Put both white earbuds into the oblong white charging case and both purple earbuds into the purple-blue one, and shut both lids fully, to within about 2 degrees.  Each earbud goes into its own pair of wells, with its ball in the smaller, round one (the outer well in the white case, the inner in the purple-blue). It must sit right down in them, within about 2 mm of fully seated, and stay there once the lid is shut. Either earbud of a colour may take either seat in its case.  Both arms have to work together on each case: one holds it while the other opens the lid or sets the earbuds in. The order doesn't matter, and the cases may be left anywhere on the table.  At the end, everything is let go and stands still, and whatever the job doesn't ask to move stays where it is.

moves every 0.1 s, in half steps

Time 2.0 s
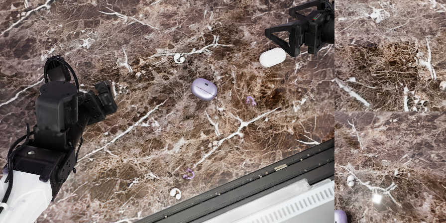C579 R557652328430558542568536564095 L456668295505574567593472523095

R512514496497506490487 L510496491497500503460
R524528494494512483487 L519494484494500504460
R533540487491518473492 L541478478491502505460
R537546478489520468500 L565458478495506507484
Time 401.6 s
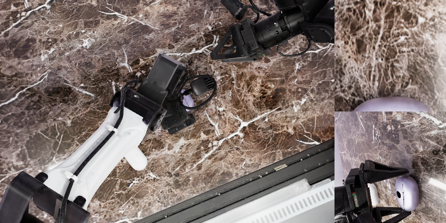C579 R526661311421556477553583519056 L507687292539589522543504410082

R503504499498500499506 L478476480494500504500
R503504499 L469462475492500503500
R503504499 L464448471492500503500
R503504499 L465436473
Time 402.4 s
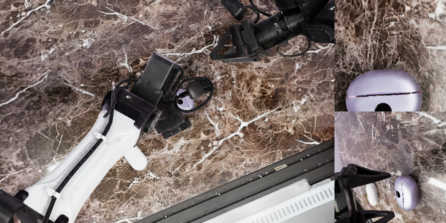C579 R526662311421557477554582518059 L504681288537591519542502409082

L480464492499498497500
L482458497
L485456500504496495500
L490456503505496493500
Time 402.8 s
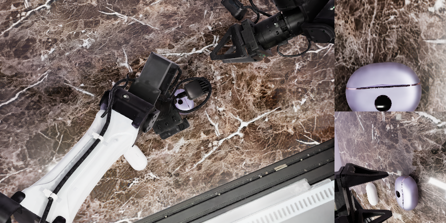C579 R526662311421557477554582518059 L503680288536591519542502409082

L493458506507496492500
L493462506505496493500
L491464505505496493500
L492466503505496493500
L492466503505496493500
L492466503505498493500
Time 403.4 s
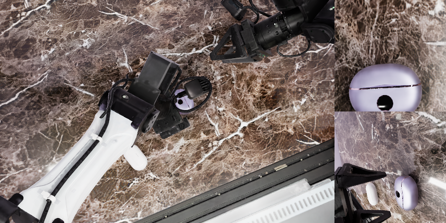C579 R526662311421557477554582518059 L503680288536591520542503409082

L492466503505496493500
L493470501504498495500
L496482499
L498498495
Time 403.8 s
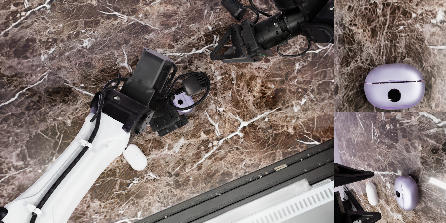C579 R526662311421556477554583518059 L502674289539589524543505410082

L499510493
L498512495
L499508497
L499508497
L499508497
L499508497
L499508497
L499508497
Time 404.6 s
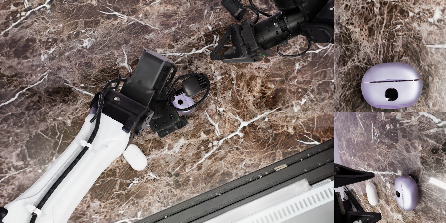C579 R526662311421556477554583518059 L502675289539589523543504410082

L498506499
L500506500
L500506500
L500506500
L499506502
L500504500
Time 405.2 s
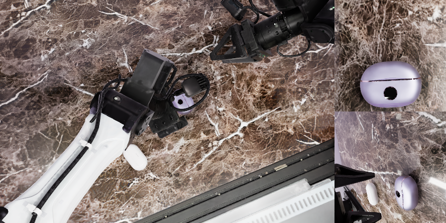C579 R526662311421556477554583518059 L502675288539589522543504410082

L500504500
hold
hold
hold
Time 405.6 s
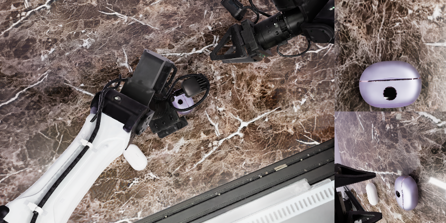C579 R526662311421556477554583518059 L502675288539590522543504410082

hold
hold
hold
hold
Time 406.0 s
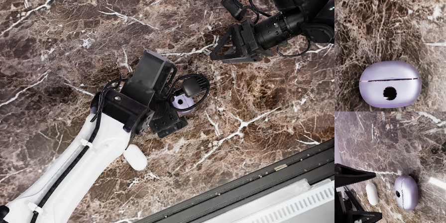C579 R526662311421556477554583518059 L502675288539590522543504410082

done
